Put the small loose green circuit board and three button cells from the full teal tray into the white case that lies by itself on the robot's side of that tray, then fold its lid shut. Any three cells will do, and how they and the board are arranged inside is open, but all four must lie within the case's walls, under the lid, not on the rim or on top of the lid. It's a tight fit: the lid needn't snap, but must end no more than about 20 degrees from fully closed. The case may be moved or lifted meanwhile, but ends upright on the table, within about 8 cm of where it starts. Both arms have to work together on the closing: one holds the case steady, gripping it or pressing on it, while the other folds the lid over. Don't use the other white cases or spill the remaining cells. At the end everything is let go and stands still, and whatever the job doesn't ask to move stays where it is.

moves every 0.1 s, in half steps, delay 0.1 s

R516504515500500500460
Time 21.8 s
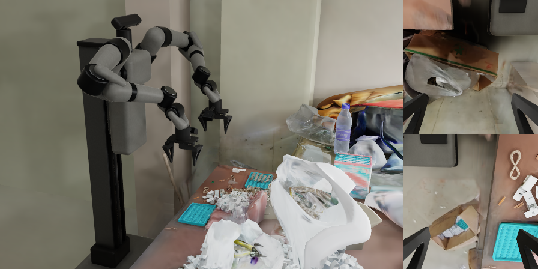C519 R478672653500600500594500466089e412585620 L511671737502600499406502535090e479584807

R532506529500498500460
R546514545500496500460
R552518547499496498468
R542516540500496500484e561520514
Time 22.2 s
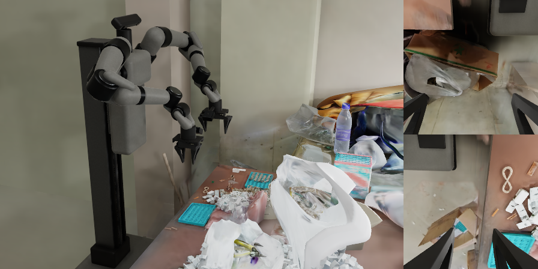C519 R485673659500600500594500466033e418589620 L511671737502600499406502535090e479584807

R539518541e560520518
R547520540
R544516539499496496500
R540518539
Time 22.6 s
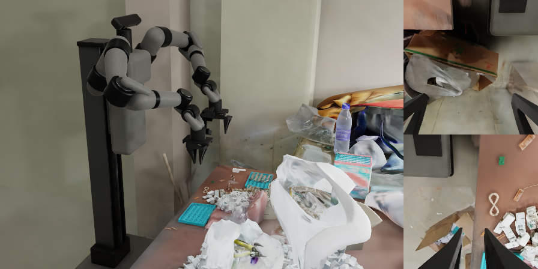C519 R494677669500600501595500468022e431596624 L511671737502600499406502535090e479584807

R537524531
R535526530500498500500
R522516526
R518516515
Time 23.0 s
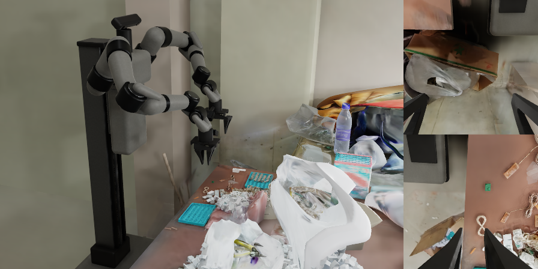C519 R500682675501600501595499469022e439601628 L511671737502600499406502535090e479584807

R516518509
R514518508
R511512507500498500500
R510510505
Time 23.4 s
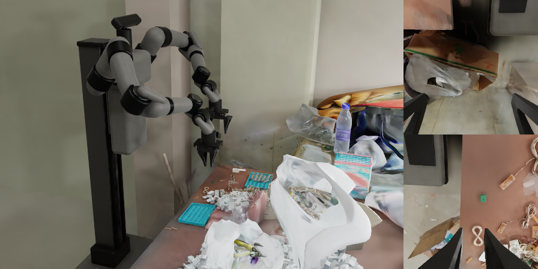C519 R503685676501600501595500469022e441604630 L511671737502600499406502535090e479584807

R507510502
R504512499
R505512496
R505510496
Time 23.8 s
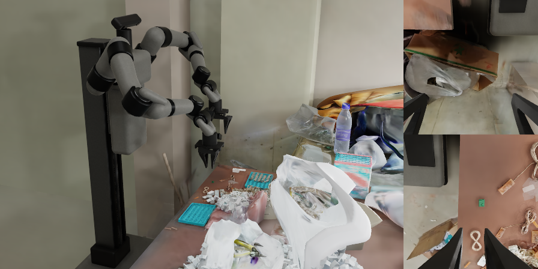C519 R503686677500600501595500469022e442605631 L511671737502600499406502535090e479584807

R504506499
R505506496
R505504496
R503504497
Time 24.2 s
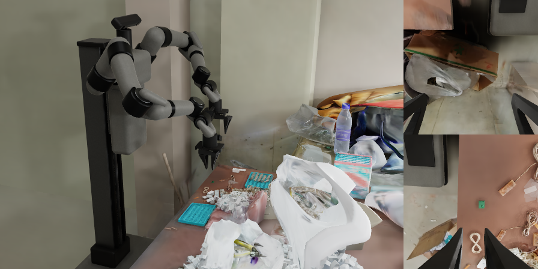C519 R503688676500600501595500469022e442606631 L511671737502600499406502535090e479584807

R503502497
R503500497
R505500496
R506500498
R503500497
hold
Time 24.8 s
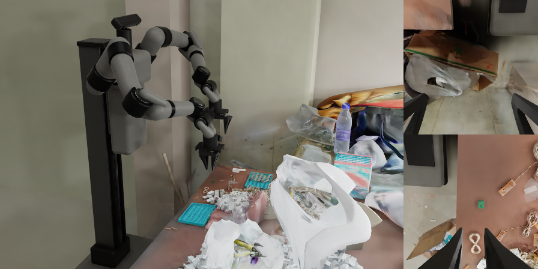C519 R504688676500600501595500469022e442606631 L511671737502600499406502535090e479584807

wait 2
R503516503500496500500
R503530508500492500500
R501534508499494503500
R494530513501494504500
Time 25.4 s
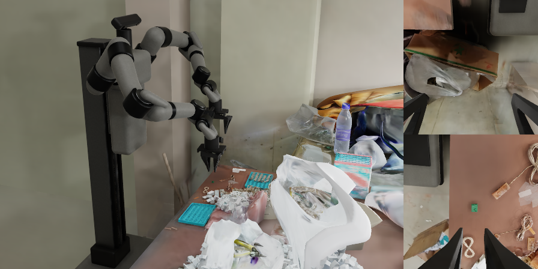C519 R506691676501600500596499472022e443607632 L511671737502600499406502535090e479584807

R496516508
R499514503
R499516498
R500516500
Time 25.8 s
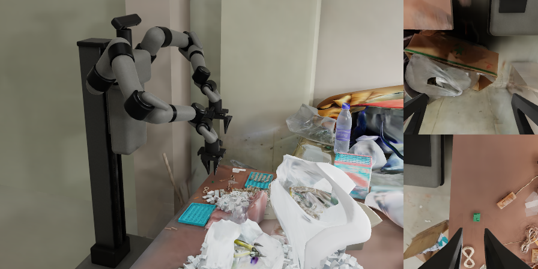C519 R506695677500600501597500474022e444609633 L511671737502600499406502535090e479584807

R501512502
R502512499
R502512499
R500510500
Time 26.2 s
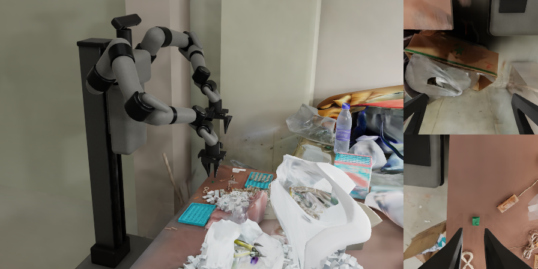C519 R506697677500600501597500474022e444610633 L511671737502600499406502535090e479584807

R499508503
R501506502
R500506500
R498504501
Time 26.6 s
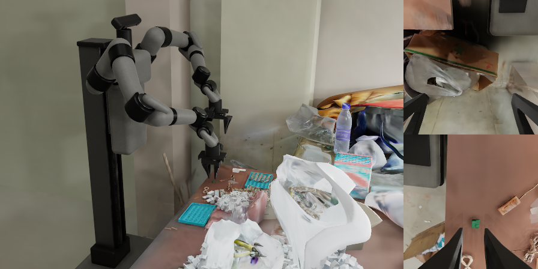C519 R506698677500600501597500474022e444611633 L511671737502600499406502535090e479584807

R499502503
R499502503
hold
hold
hold
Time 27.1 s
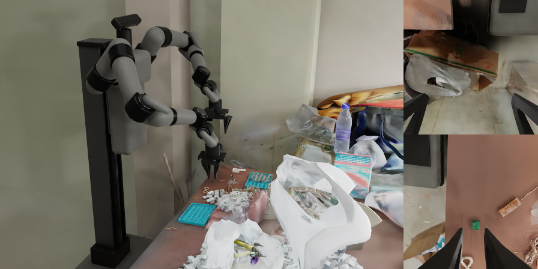C519 R506698677500600501597500475022e444611633 L511671737502600499406502535090e479584807

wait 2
R501508497
R501512497
R501512497
R503510501
R504510500
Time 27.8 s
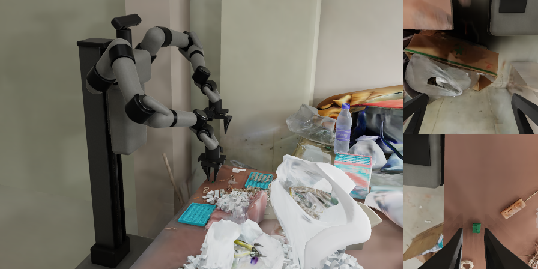C519 R506700676499600500597501474022e444612634 L511671737502600499406502535090e479584807

R503506501
R503504501
R503504503
R501506502
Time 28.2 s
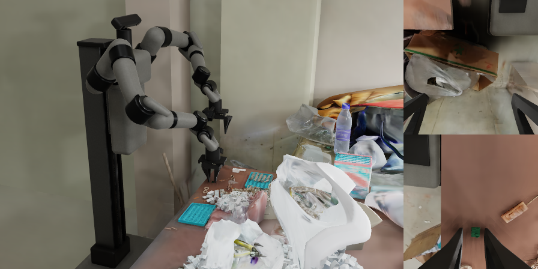C519 R506702676499600500597501474022e444613634 L511671737502600499406502535090e479584807

R501506502
R501506502
R501506502
R501506502500498500495
R501506502500498500495
R501506502500498500491
R499502503500498500491
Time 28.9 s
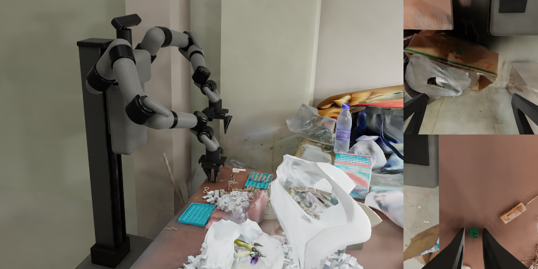C519 R507702676500600500597500475016e444613634 L511671737502600499406502535090e479584807

R500502500500500500493
R500500500500500500495
R500502500500500500495
R500502500500500500495
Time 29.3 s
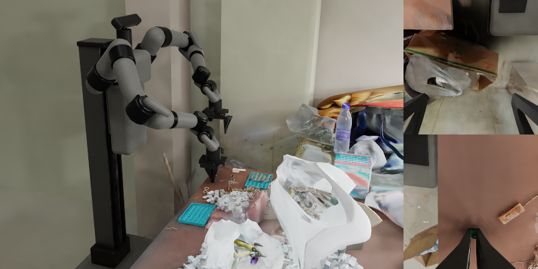C519 R507702676500600500597500475006e444613634 L511671737502600499406502535090e479584807

R498502501500500500495
R498502501500500500495
R497502499500500500506
hold
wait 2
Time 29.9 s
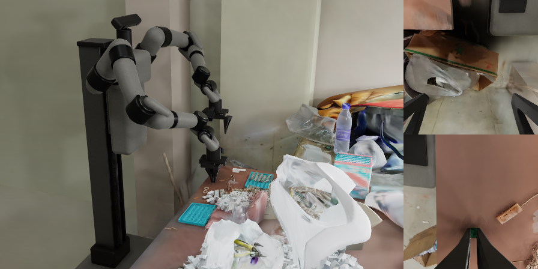C519 R507702676500600500597500475007e444613634 L511671737502600499406502535090e479584807

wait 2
R499490503
R499476503
R501472502500490500500
R504470500500482500500
R512466504500470500500
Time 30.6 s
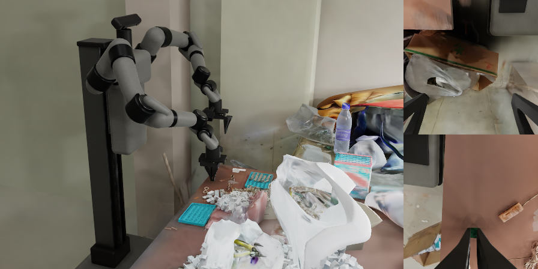C519 R506699677500600501598500481007e444610634 L511671737502600499406502535090e479584807

R518464508497462499500
R524466513497460499500
R527470516497462499500
R529476515497462499500
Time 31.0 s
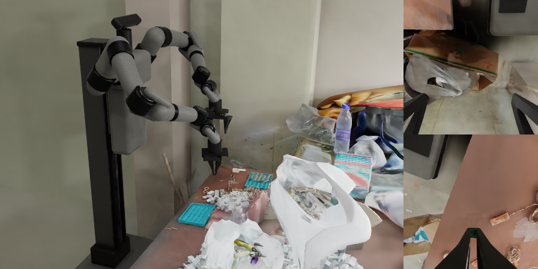C519 R509695680500600502600500505007e446605634 L511671737502600499406502535090e479584807

R528480519497462499500
R530482519497462499500
R528484519498462501500
R530484519498462501500
